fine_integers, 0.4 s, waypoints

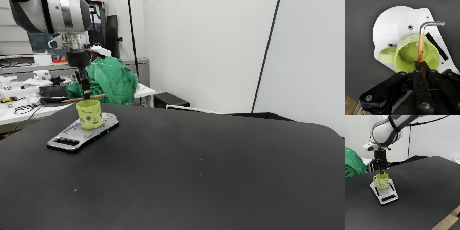R 628 215 148, 1 0 -100, -72 -70 -1, 7. Camera 72 -242 374, 88 18 -43, 21 -98 2
62792,21491,14772,-28904,12229,-115,730

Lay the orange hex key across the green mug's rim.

63216,21464,13844,-28885,12311,-162,39
